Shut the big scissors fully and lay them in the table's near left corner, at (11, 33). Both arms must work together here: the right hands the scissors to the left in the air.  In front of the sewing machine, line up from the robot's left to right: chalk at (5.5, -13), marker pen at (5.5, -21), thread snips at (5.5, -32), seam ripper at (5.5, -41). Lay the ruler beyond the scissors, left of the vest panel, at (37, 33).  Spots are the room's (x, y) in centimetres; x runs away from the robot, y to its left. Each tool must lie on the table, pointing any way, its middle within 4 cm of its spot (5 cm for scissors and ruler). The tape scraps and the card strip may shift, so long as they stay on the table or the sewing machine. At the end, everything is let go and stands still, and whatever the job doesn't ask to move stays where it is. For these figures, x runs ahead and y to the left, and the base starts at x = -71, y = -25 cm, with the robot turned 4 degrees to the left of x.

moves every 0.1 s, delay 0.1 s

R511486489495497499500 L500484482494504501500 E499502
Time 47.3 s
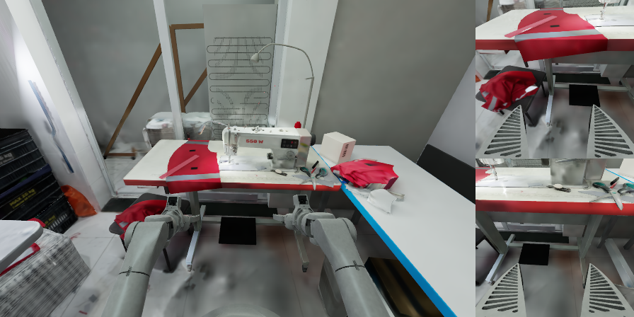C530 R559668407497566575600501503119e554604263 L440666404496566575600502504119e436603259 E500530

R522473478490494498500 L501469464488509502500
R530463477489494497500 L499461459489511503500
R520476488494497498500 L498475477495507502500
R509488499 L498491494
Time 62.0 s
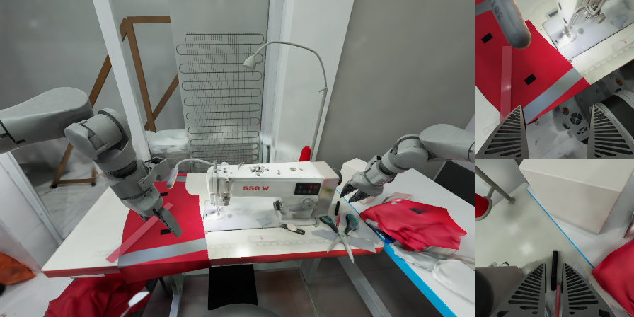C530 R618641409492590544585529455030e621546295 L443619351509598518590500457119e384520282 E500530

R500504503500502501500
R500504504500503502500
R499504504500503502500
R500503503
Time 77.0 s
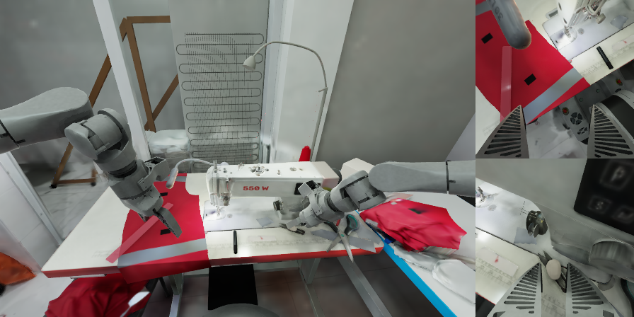C530 R555650381476586545588500548046e626543287 L443619351509598518590500457119e384520282 E500530

R498511503
R499508501
R500506501
R500505500
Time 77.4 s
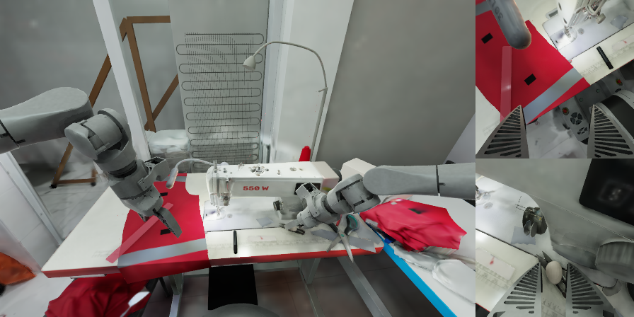C530 R555653382476586545588500548046e625544288 L443619351509598518590500457119e384520282 E500530

R500503500499500500478
R500503500499500500478
R500502500500500500491
hold
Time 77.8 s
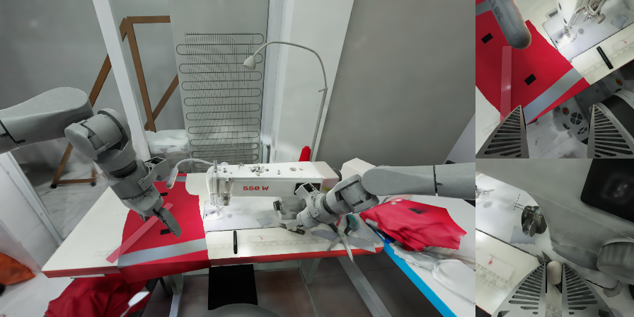C530 R555654383476586544588500548027e625544289 L443619351509598518590500457119e384520282 E500530

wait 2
R500496499500500500507
R500491499
R504475490
R507460483
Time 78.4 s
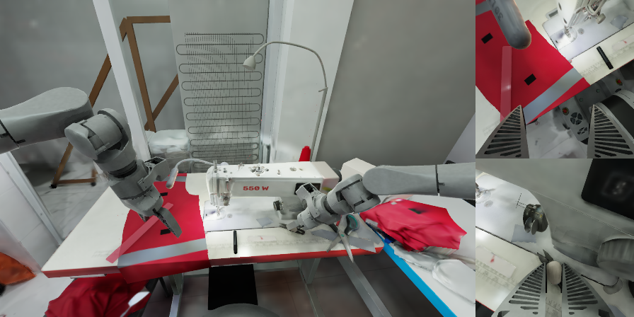C530 R555651380476587543587501548027e626543287 L443619351509598518590500457119e384520283 E500530

R506470491
R503487501
R500495503
R499496502
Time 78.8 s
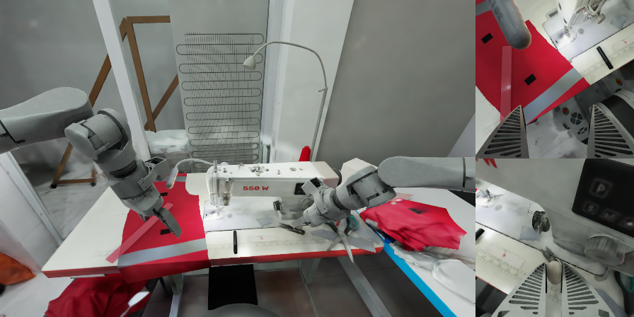C530 R557644377476587544588500548027e628541283 L443619351509598518590500457119e384520282 E500530

R499496502
R500496502
R500498502
hold
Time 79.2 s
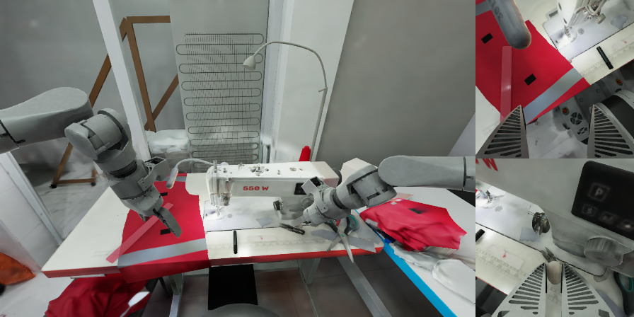C530 R557643377476586544588500548027e628540283 L443619351509598518590500457119e384520282 E500530

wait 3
R486500498
R473500496
R464500495
R464503493
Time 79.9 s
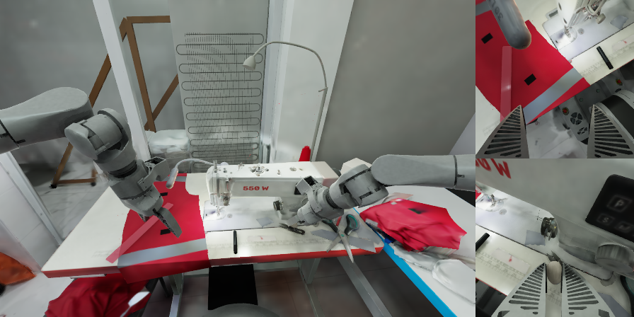C530 R549642377476586545588500548027e626541287 L443619351509598518590500457119e384520282 E500530

R464503492
R464503492
R464503493
R464504492
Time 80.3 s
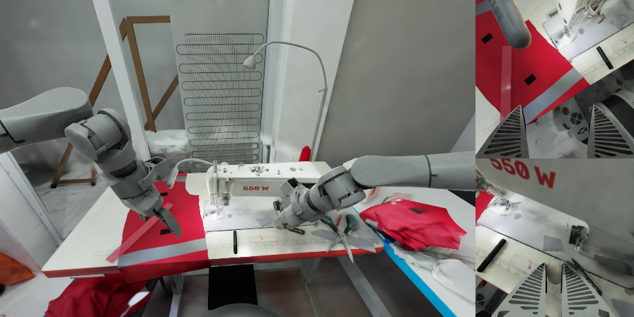C530 R535643375476586545588500548027e621542295 L443619351509598518590500457119e384520282 E500530

R464504491
R464503491
R464503492
R464504492e480512518
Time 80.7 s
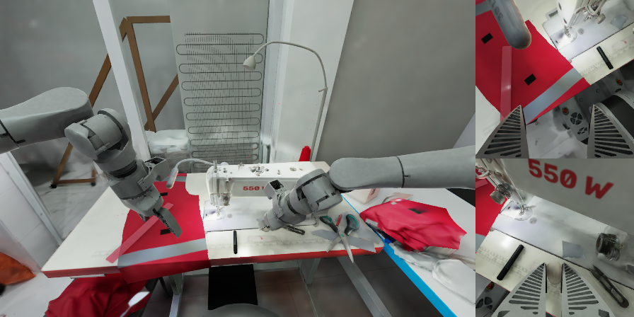C530 R521643372476586545588500548027e615545302 L443619351509598518590500457119e384520282 E500530

R465504493e479512518
R466506490
R465504492
R465504493
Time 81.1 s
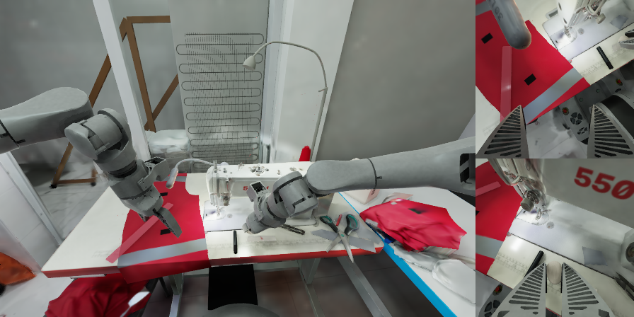C530 R508643370476586545588500548027e606548309 L443619351509598518590500457119e384520282 E500530

R465504493
R465504492
R466504492e472498518
R466504492e471494518
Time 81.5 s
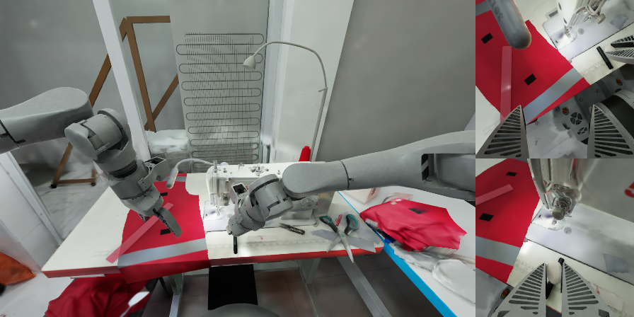C530 R494645366476587544588500548027e595550315 L443619351509598518590500457119e384520282 E500530

R465500498
R466502498
R475516496
R483528494e479503506
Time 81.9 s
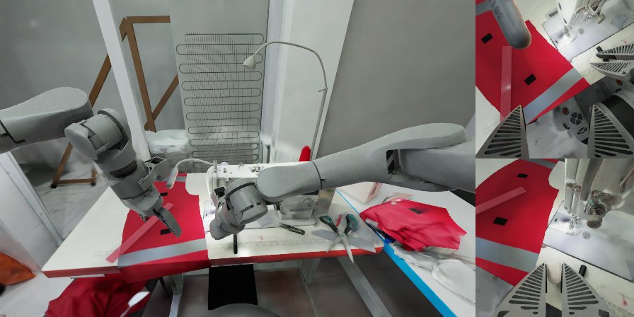C530 R482645366475586545588500548027e585550320 L443619351509598518590500457119e384520282 E500530

R493527495e486497505
R495512502
R499506503
R501506501
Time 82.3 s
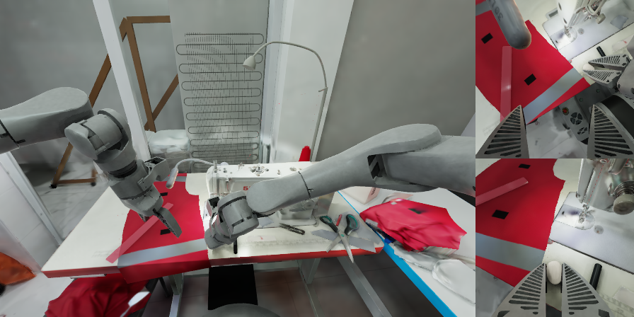C530 R480653364475586544588500548027e580550321 L443619351509598518590500457119e384520282 E500530

R501506499499500500520e497492503
R501505498499500500520e497492504
R499497504501500500512
R501500502
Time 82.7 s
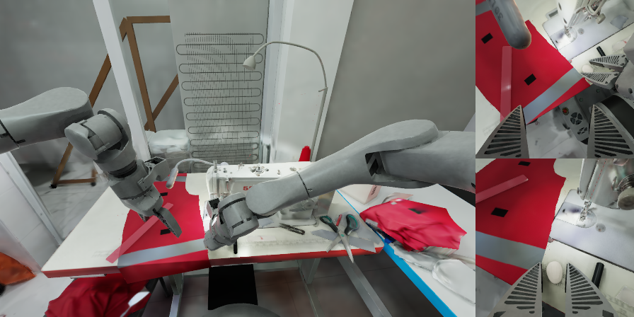C530 R479654364475586544587501549045e580549322 L443619351509598518590500457119e384520282 E500530

R502502501
R502502501
hold
R503477492
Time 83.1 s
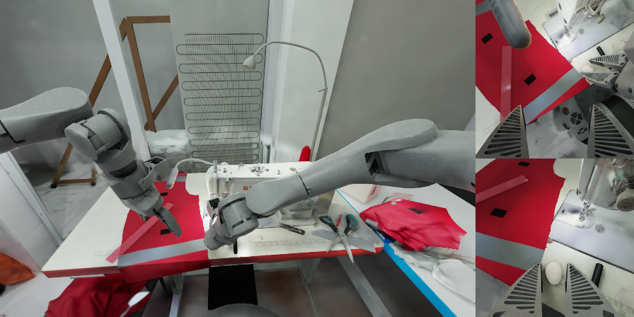C530 R480654364475587544587500549045e580547322 L443619351509598518590500457119e384520282 E500530

R506454485
R502464493
R501488500e502488502
Re499494502
